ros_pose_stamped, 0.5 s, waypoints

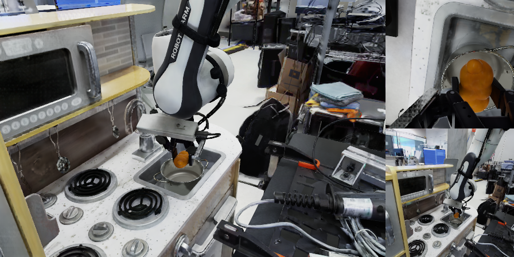R 595 -121 55, 1 -13 -99, 98 21 -2, 40. Camera 238 412 488, 46 -75 -47, -85 -52 0
pose: {position: {x: 0.5952, y: -0.1209, z: 0.0551}, orientation: {x: 0.628, y: 0.775, z: -0.048, w: 0.045}}
gripper: {position: 0.0397}

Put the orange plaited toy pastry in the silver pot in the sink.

pose: {position: {x: 0.6196, y: -0.1396, z: 0.0430}, orientation: {x: 0.629, y: 0.775, z: -0.041, w: 0.055}}
gripper: {position: 0.0000}
